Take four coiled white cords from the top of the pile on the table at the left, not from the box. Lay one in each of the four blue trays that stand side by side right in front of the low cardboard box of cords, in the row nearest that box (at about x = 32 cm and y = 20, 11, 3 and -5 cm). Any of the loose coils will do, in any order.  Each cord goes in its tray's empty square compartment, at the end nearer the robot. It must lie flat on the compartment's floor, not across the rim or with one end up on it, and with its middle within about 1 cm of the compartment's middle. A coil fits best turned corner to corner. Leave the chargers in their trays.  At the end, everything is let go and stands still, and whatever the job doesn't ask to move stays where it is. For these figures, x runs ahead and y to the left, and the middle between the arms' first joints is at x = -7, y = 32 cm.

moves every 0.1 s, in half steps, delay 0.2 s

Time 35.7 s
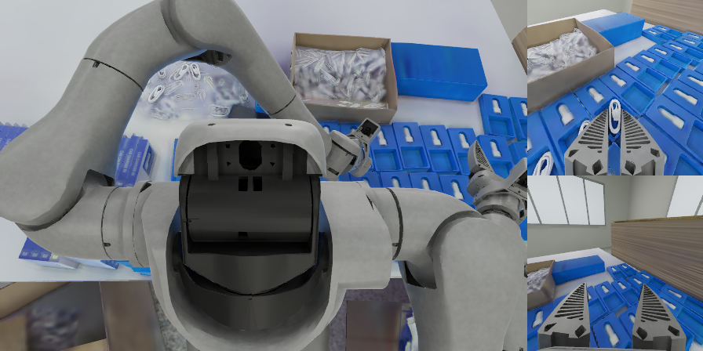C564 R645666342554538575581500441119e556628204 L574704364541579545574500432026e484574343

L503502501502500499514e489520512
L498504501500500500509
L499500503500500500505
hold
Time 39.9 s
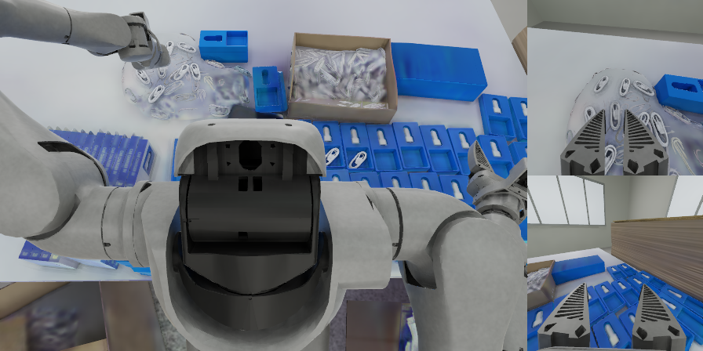C564 R645666342554538575581500441119e556628204 L420694444486579559597501522043e405563342

L496516512
L499520511
L503524508
L504522505
L503518503e495518504
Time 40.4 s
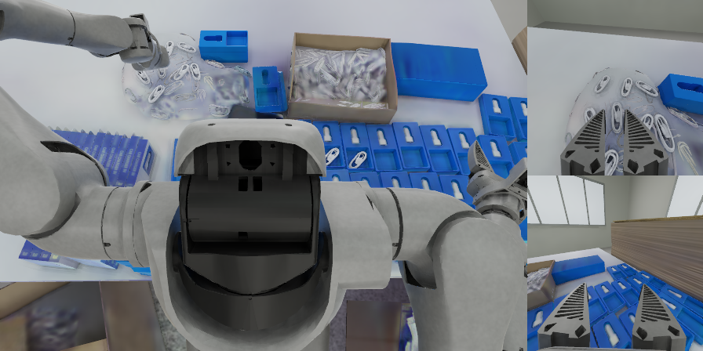C564 R645666342554538575581500441119e556628204 L418697446485579559597502523043e406565343

L503512503e494516502
L496514499
L496510499
L501504502
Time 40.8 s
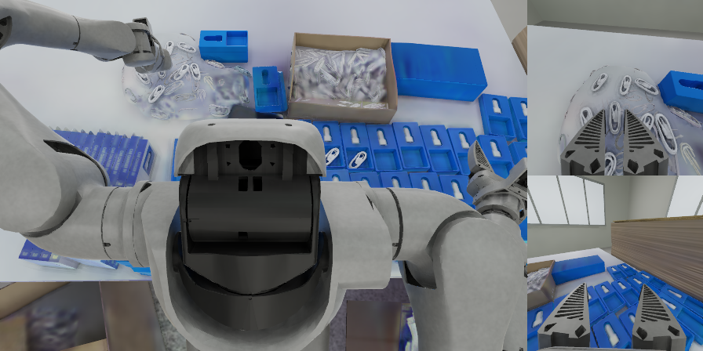C564 R645666342554538575581500441119e556628204 L419700446485579559597501522043e406568344

L501502502502498499494
L501500504502498499494
L503498501502500499488
L503498501500500500488
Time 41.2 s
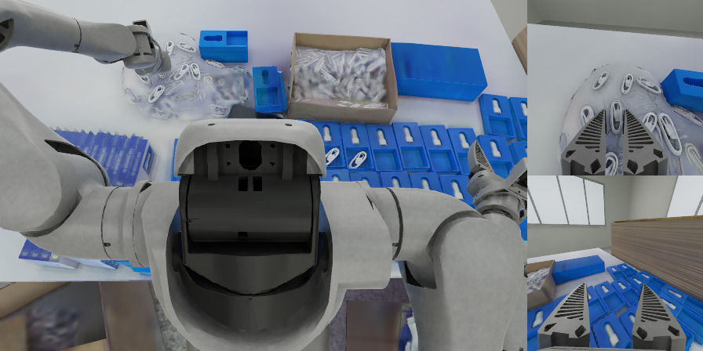C564 R645666342554538575581500441119e556628204 L419702446485579559597501523038e406569345

L501498502500500500488
L501498502499500498488
L500500500499500498494
L500500500500500500494
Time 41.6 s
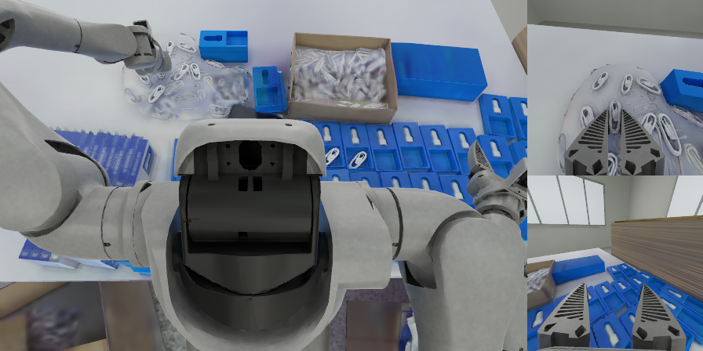C564 R645666342554538575581500441119e556628204 L419701446485579559597501523026e406569345

L500500500500500500494
L500500500500500500504
L500480500
L500462500
L518444484500502500500
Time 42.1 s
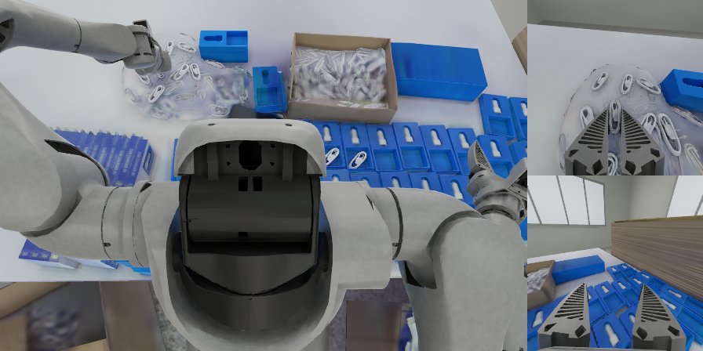C564 R645666342554538575581500441119e556628204 L419701446485579559597501523026e406568344

L535436467500506500500
L570450443499512498500e467472463
L593468425501516497500e468486468
L607486410501518497500
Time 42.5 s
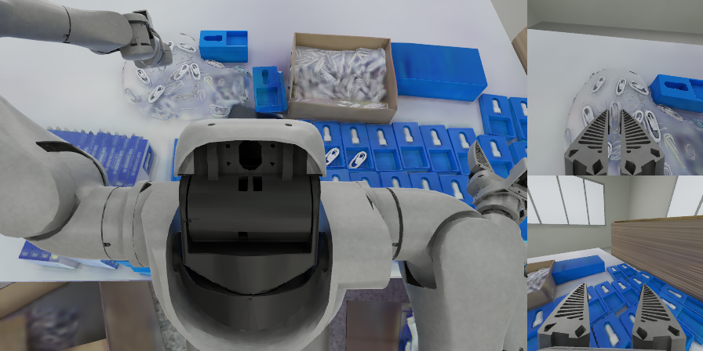C564 R645666342554538575581500441119e556628204 L425691442487579560598501520026e404562340

L610488411502518499500
L612490412502518499500
L612490412502520499500
L614490412501520497500
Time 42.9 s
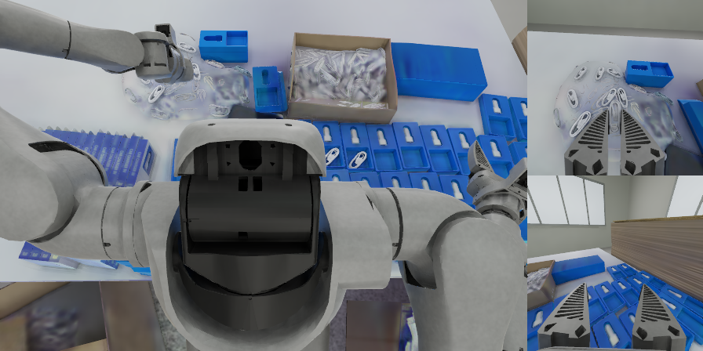C564 R645666342554538575581500441119e556628204 L446688424495579561600500508026e401559337

L613494410499520498500
L615496409499520498500
L618498410500520500500
L621502414500520500500e587500547
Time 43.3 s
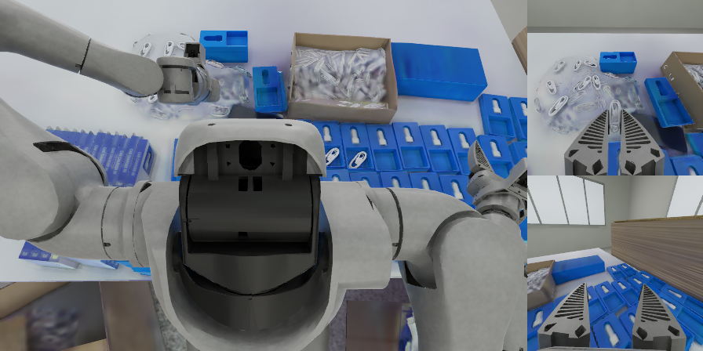C564 R645666342554538575581500441119e556628204 L468685406504579561600498495026e406559340

L624506415499522498500e602502546
L627508420497522499500
L627510424498522501500
L629514432498524501500e631498520
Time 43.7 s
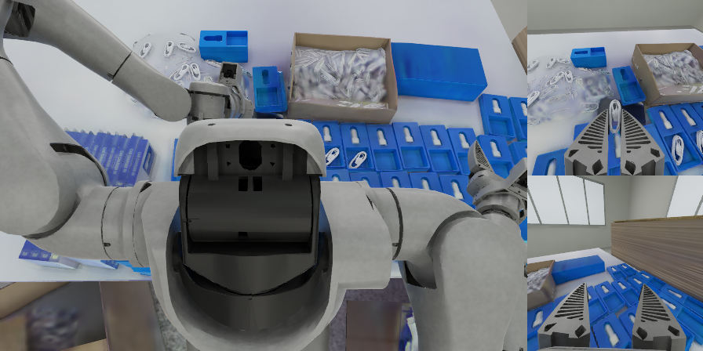C564 R645666342554538575581500441119e556628204 L493684390514578560598497481026e423559348

L634512439500524500500
L639512448499524498500
L635518451497524499500
L635522455498524501500e598514491
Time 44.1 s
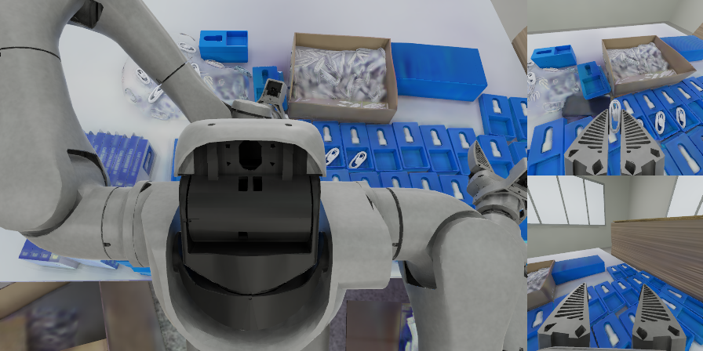C564 R645666342554538575581500441119e556628204 L520685378524579557594496466026e445559352

L639522456498524501500e599512482
L644516459500526500500
L640518460499526498500
L638520459497524499500
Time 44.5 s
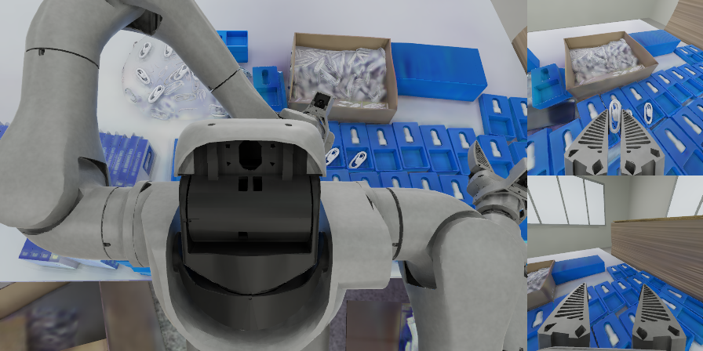C564 R645666342554538575581500441119e556628204 L548688371533579552587495452026e463563350

L638520459498524501500e578528470
L630522461498522501500e574532469
L620526462500522500500
L582530469497516499500
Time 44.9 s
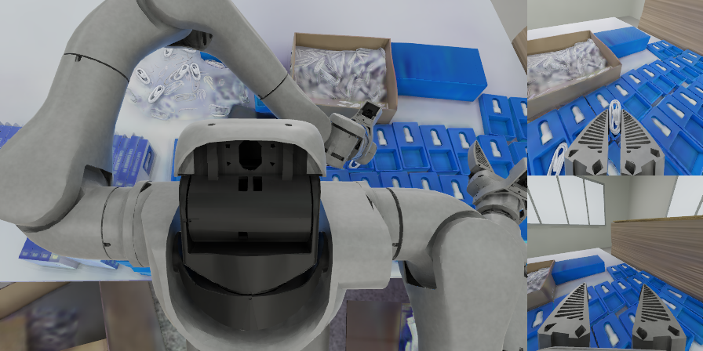C564 R645666342554538575581500441119e556628204 L576690365542579545578494438026e478568346

L553532476497510499500
L524520490
L510508492e501518504
L503502497e496514506
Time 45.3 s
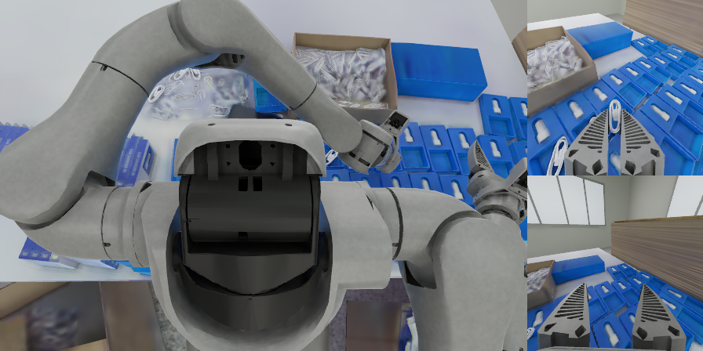C564 R645666342554538575581500441119e556628204 L591696360546579541573493432026e486574342

hold
hold
hold
hold
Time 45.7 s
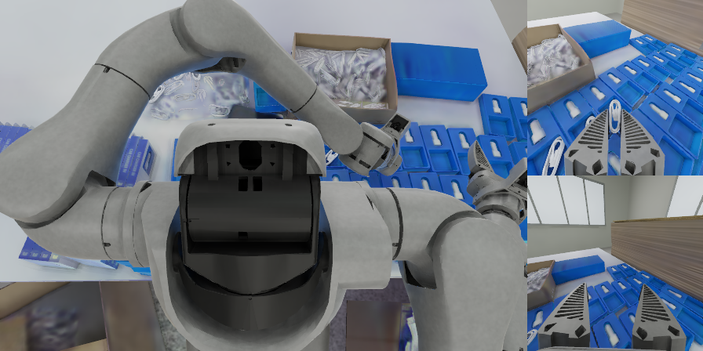C564 R645666342554538575581500441119e556628204 L591696359546579540572492431026e487576342

hold
hold
L509504510
L516510518502498499500
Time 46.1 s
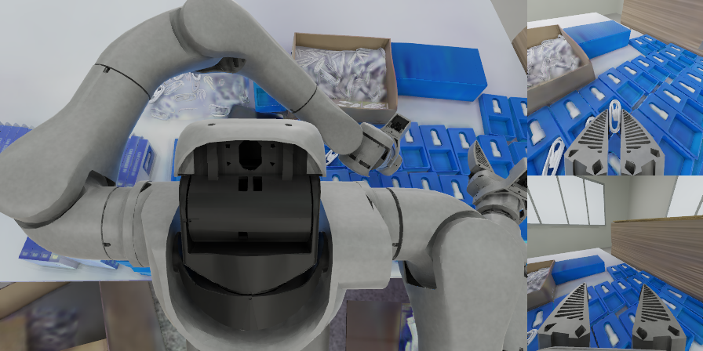C564 R645666342554538575581500441119e556628204 L591696359547579540572493431026e487576342

L520520515
L518526509
L511528503e500540506
L505528496e495544510
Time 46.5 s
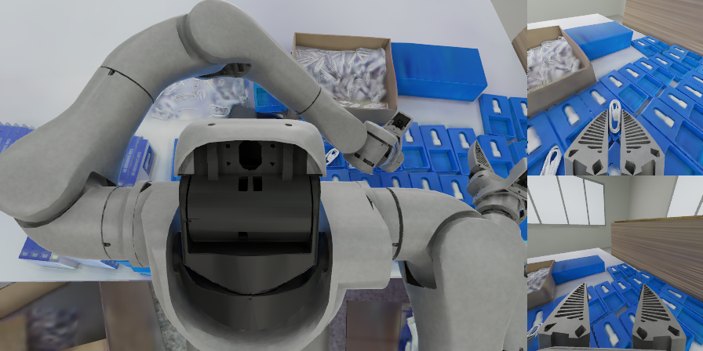C564 R645666342554538575581500441119e556628204 L594698363546578542573493432026e488579341

L498530494
L497528497
L497520499
L503512495e496524506
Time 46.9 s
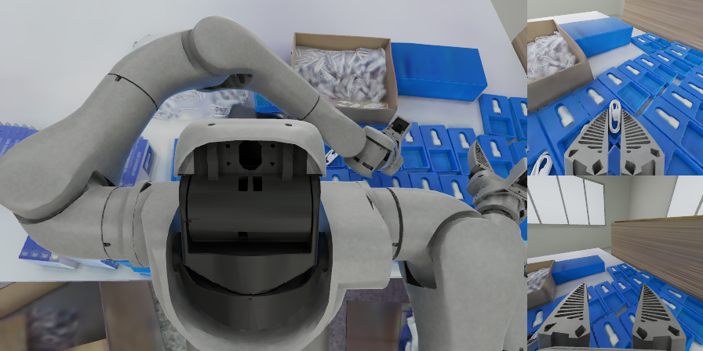C564 R645666342554538575581500441119e556628204 L595703363546578541573493432026e488585342

L505504496500500500514e492524507
L499506496498498501509
L499504498498498501505
hold
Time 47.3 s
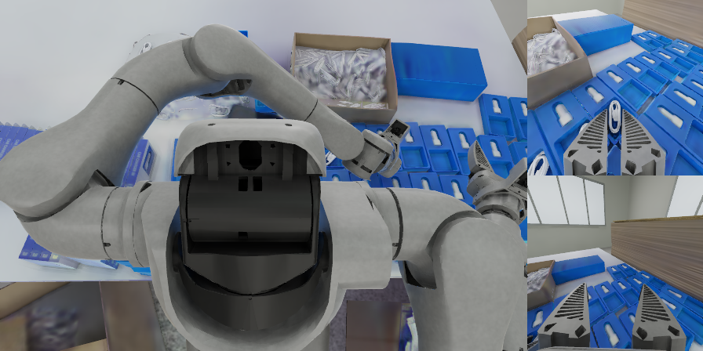C564 R645666342554538575581500441119e556628204 L595705363546578541573493432033e488588343

hold
hold
hold
hold
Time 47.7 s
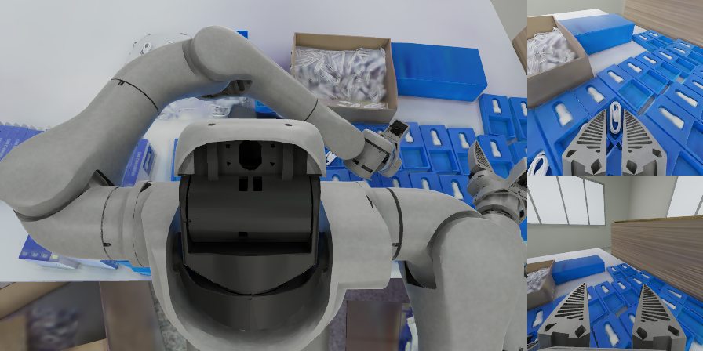C564 R645666342554538575581500441119e556628204 L595706363546579542573493432035e487589343

L499484498
L497468499
L493444498
L486432496
L473430482502500499540e468456517
L459434471503500501540
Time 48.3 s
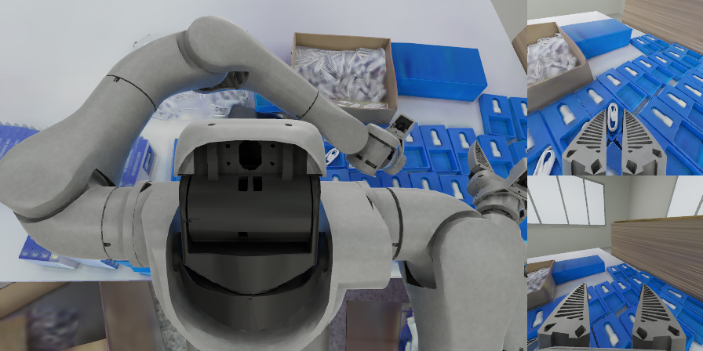C564 R645666342554538575581500441119e556628204 L595698361546579541573493432035e485584344

L464448474500500500540
L473462482500498500540
L485482494500498500537e497464492
L496492501499500498520e505472490
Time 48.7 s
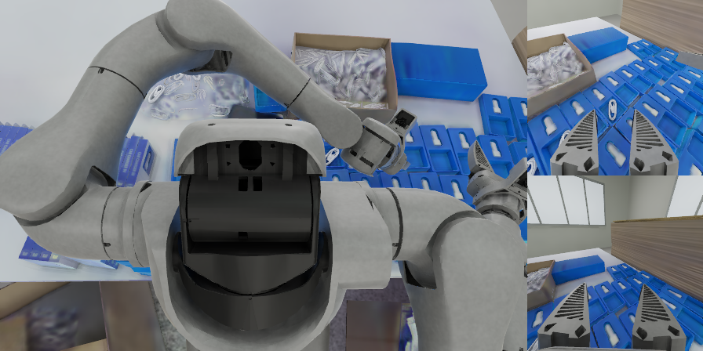C564 R645666342554538575581500441119e556628204 L589686355546579541572494431092e480577347

L502494506501500497506
L501498502
L499500503
hold
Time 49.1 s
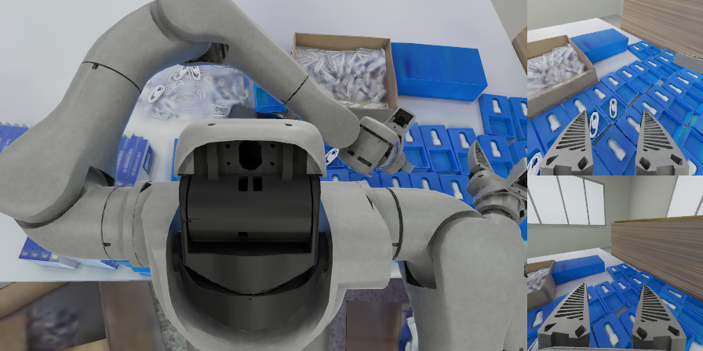C564 R645666342554538575581500441119e556628204 L587685355546579541573493432119e480573346

hold
hold
hold
hold
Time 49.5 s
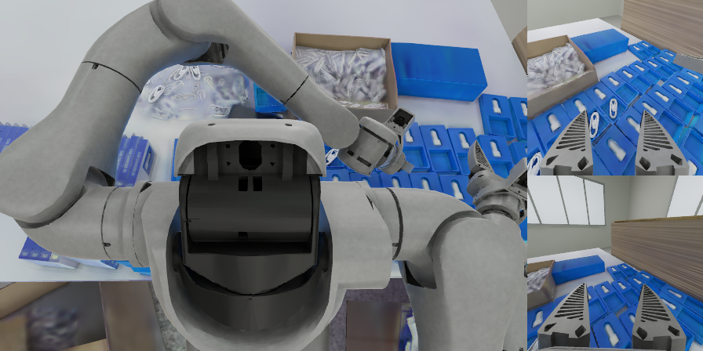C564 R645666342554538575581500441119e556628204 L587685355546579541573493432119e480573346

hold
hold
hold
hold
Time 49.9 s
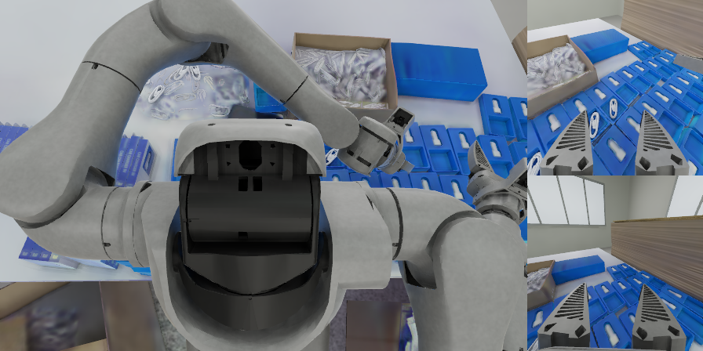C564 R645666342554538575581500441119e556628204 L587685355546579541573493432119e480573346

hold
hold
hold
hold
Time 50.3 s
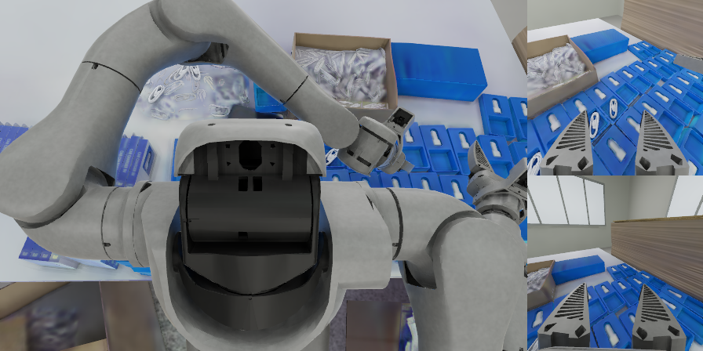C564 R645666342554538575581500441119e556628204 L587685355546579541573493432119e480573346

done
